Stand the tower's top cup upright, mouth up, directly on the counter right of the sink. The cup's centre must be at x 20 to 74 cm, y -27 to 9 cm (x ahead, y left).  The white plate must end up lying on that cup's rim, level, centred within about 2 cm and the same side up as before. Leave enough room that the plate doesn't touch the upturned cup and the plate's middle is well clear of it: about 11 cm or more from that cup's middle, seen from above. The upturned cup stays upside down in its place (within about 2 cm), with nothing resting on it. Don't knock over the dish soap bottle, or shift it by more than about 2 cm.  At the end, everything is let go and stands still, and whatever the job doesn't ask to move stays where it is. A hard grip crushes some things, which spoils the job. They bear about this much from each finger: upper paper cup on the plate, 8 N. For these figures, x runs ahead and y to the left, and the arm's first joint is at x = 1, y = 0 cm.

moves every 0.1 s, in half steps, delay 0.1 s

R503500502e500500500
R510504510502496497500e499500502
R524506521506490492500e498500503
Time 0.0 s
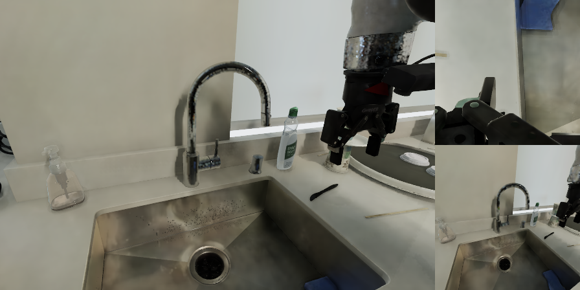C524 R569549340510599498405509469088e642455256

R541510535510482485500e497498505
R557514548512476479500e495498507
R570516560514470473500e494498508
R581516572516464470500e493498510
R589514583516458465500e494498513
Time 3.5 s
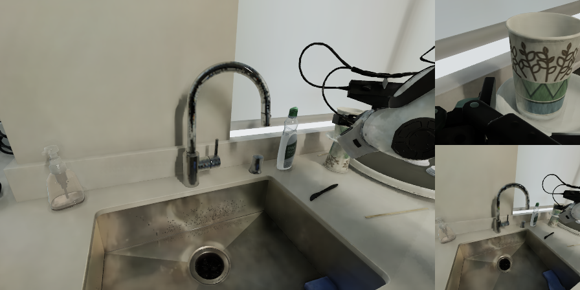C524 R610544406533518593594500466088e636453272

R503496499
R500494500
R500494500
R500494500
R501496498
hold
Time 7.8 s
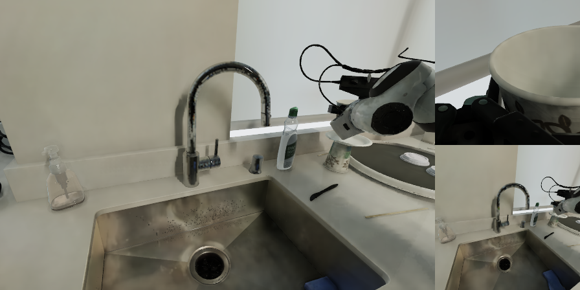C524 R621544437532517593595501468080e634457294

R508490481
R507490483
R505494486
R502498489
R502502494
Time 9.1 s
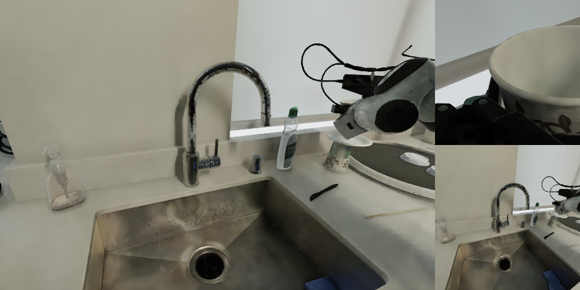C524 R622543434533518592594499466080e635456290

R527496407502504501500
R528492405504504501500
R528490398506504502500
R527488397506504502500
R527490393506506502500
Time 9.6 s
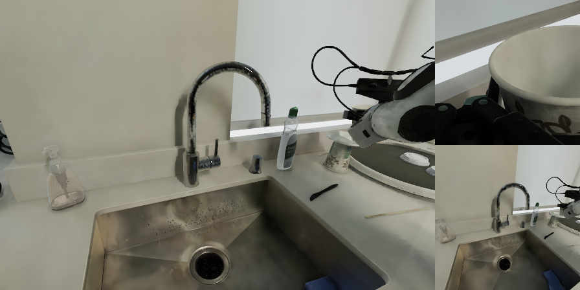C524 R627545420535520592594498465080e636454280

R518486420509504501500
R517498422509504501500
R517510422509504501500
R519522416509504501500
R515542428509502501500
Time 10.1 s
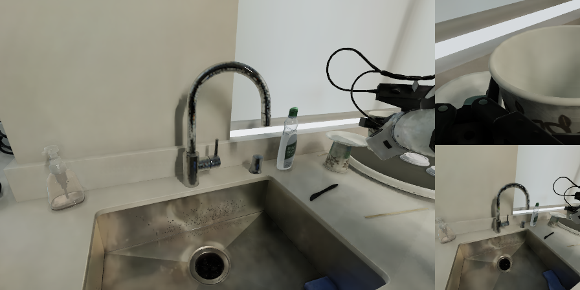C524 R632547406537521591593498463080e638453268

R511556442509502501500
R507568458507500500500
R497578479508498498500
R491588496507498500500
R487586508507496500500
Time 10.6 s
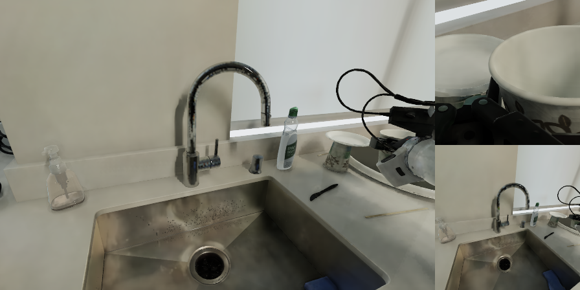C524 R636559395539520590592499460080e638453269

R483586515506496502500
R480582518506496502500
R479570520506496502500
R475558522506494502500
R476550525506494502500
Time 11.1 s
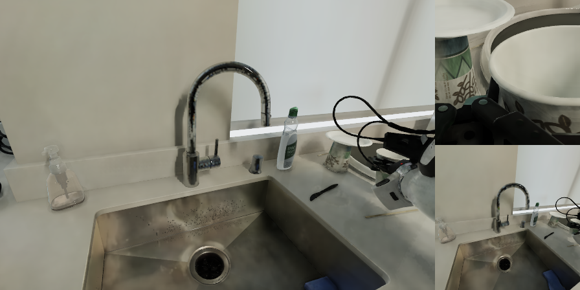C524 R637573393540519589591498459080e634455284

R476544525505494503500
R477532523505494503500
R475528522505494503500
R476526520508496503500
R476524520508496503500
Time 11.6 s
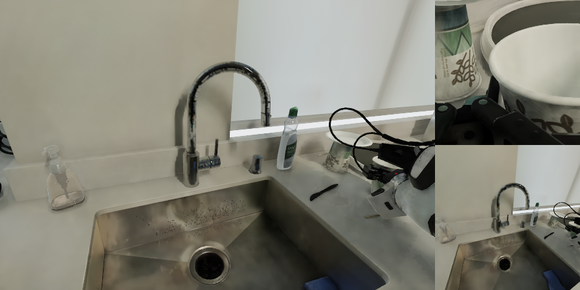C524 R637580393540520589591497460080e632457293

R482520516508494503508
R488514514505494503508
R494508513505494503506
R499502512505496503500
R500502510505496503500
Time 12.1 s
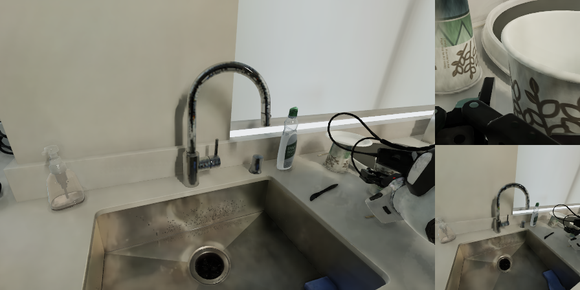C524 R636582393540519590592497460088e631458297

R499502509505496503500
R496502509505496503500
R496502509505496503500
R496502509505496503500
R499502509506498502500
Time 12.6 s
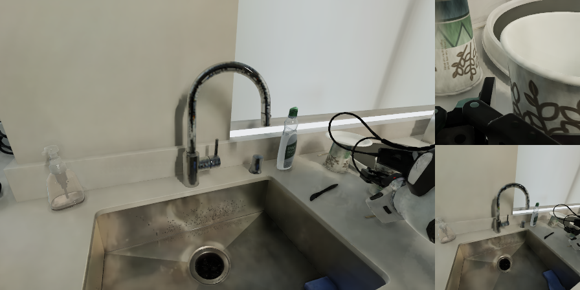C524 R636582394539519590592498461088e631458297

R501502506
R499504504
R498502503
R498500503
R498498503
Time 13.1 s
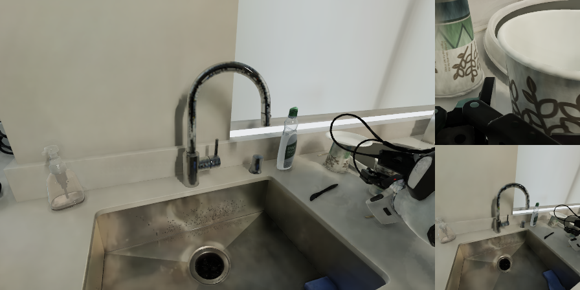C524 R637583394538517591592500461088e631459299

R497498505
R498498503
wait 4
R505500496
R513500492
R511500488
R508500481
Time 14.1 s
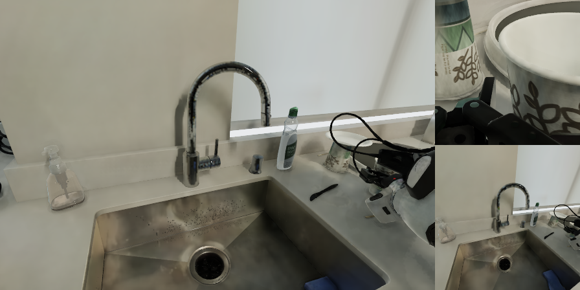C524 R637582395539517591592500461088e631459299

R498500467
R492500456
R482490437
R475480423
R466464411504500505500
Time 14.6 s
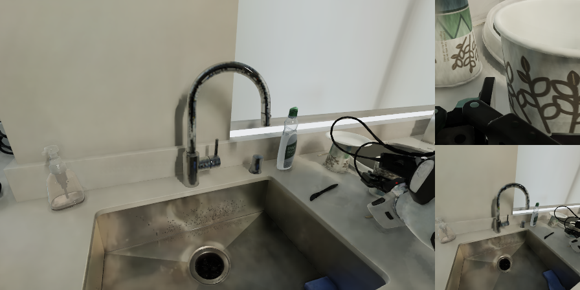C524 R636584391538518590592499461088e630459298

R459450404506500509500
R465448416508500510500
R465442435509504523500
R462442452510506536500
R459444472510508546500
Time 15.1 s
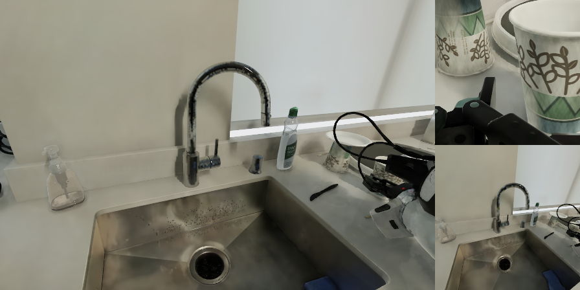C524 R628580379538519590591506460088e629456287

R455444481509508550500
R456448487510508553500
R454450493510510553500
R457454500509510554500
R461458505509510554500
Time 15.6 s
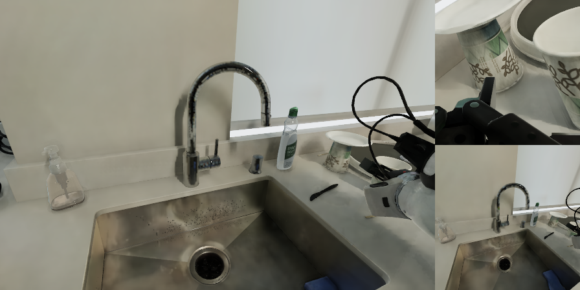C524 R620572378537524590583535456088e633454273

R469464510509510554500
R475470515508510556500
R482476519508510556500
R486478524508510556500
R490480529508508556500
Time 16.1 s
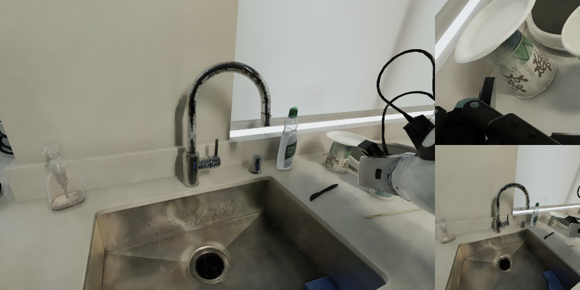C524 R615567382534529589564563455088e636453267

R492482533508508556500
R498484538508508556460
R501486542509508554460
R506488545507506553460
R507492546507506553468
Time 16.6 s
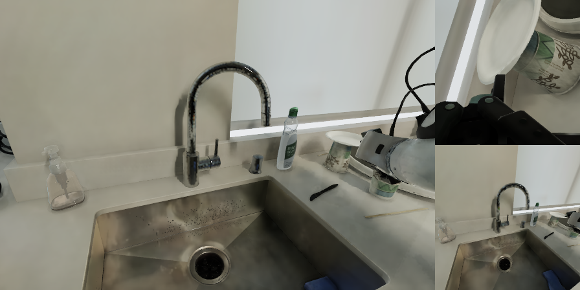C524 R615564390529534590536583457069e639453268

R510498546506506552478
R508502542503506546488
R506506538502506540500
R499508526499504526500
R498508521499502523500
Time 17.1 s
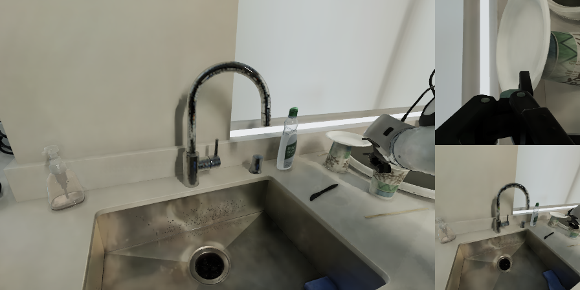C524 R618562398524535590510592461042e640453270

R498508518498500521500
R499508519498500521500
R502506518498500521500
R500506514497500515500
R499506512498500513500
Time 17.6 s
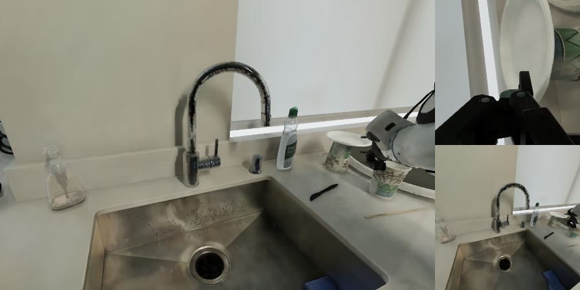C524 R618562401521536591499593463042e640453273

R499506512498500513500
R497506508498498511500
R497506505496498509500
R496504502495498507500
R494504501497498505500
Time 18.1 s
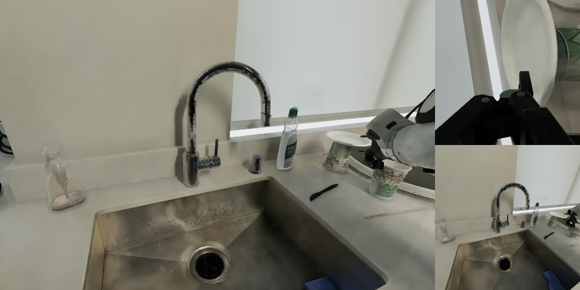C524 R619563403520536591494593464042e640453275

R496504499
R496504499
R496504499
hold
hold
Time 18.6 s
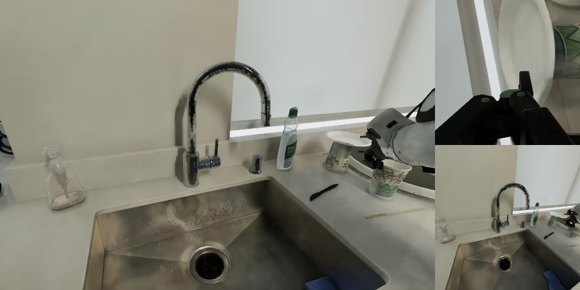C524 R619563403519538591493593463042e640453275

hold
hold
hold
R503508517
R506516533
R509524550
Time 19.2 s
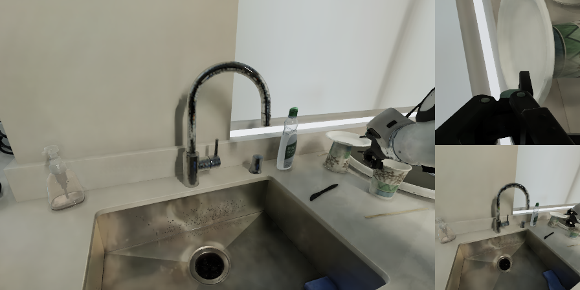C524 R619563404518538591492592463042e639453276

R512530561
R510530563
R510530560
R508524549
R506518538
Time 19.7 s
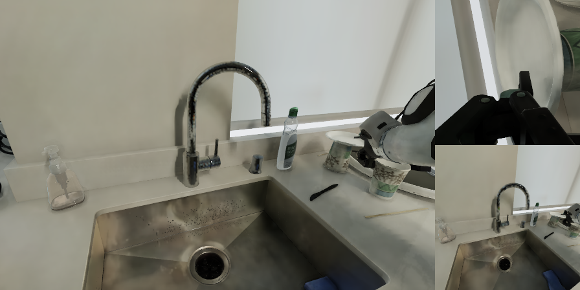C524 R621568413518538591492592463042e637455286

R505512528
R504508522
R504504515500500500460
R503500509500500500460
R504498505500500500461
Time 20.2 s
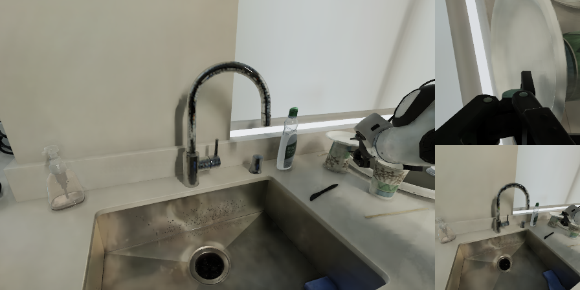C524 R621570417518538590493592462034e636456291

R501498503500500500471
R502498501500500500482
R502498501500500500492
R500498500500500500494
R500498500500500500494
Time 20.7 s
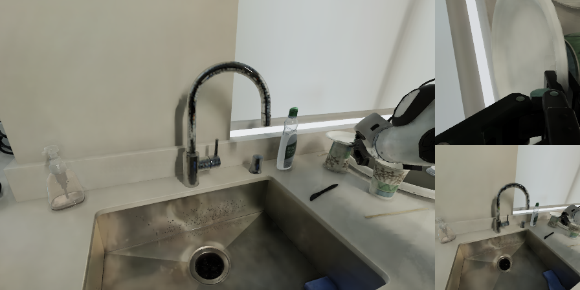C524 R622570418518539590493592462006e636456292

R498498499500500500494
hold
hold
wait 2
R500480500
R500462500
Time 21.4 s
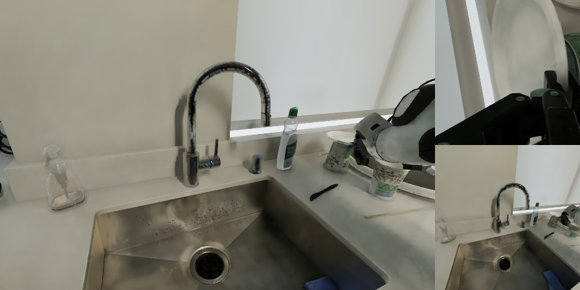C524 R621570418518539590493592462006e636456291

R501446498
R503434495
R506446492
R507462490
R505480489
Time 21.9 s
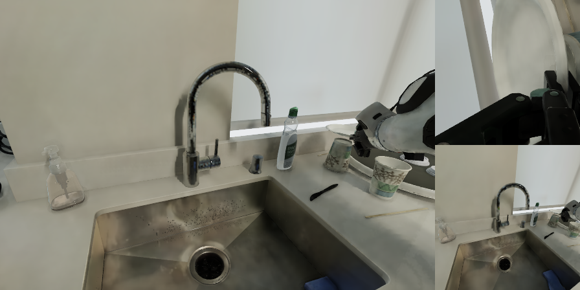C524 R621563419517538591492592463006e637455288

R505492489
R505496489
R505498489
R505496489
R504496491
